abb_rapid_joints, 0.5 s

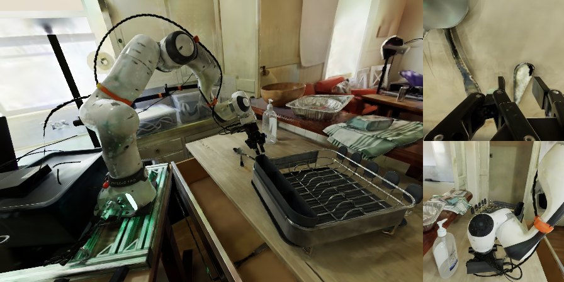R joints 45 46 -16 -100 -29 138 116, 589 259 19, 21 -43 -88, 87 50 -3, 38. Camera 286 -556 514, 5 90 -43, 99 -10 -11
MoveAbsJ [45.4,46.1,-15.6,-100.3,-28.6,138.3,116.1], vmax, fine, tool0;
g_MoveTo 37.9;

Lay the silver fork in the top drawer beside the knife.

MoveAbsJ [45.5,46.7,-15.8,-100.3,-28.7,140.1,117.9], vmax, fine, tool0;
g_MoveTo 38.0;
